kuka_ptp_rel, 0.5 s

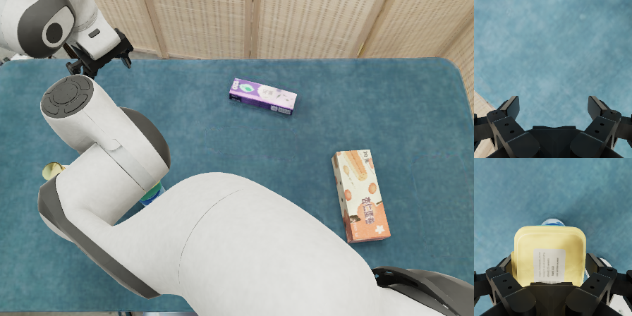R joints 31 28 17 -101 -10 128 141, 459 226 158, 1 0 -100, -72 69 0, 85. L joints -129 -52 119 -85 46 109 68, 696 328 177, 0 -2 -100, -77 64 -1, 85. Camera 246 -8 850, 37 3 -93, 8 -100 0

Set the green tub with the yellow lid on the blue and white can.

R: PTP_REL {A1 -0.58, A2 -5.12, A3 1.05, A4 4.66, A5 2.03, A6 -9.56, A7 -1.28}
R: GRIP(85.0)
L: GRIP(85.0)
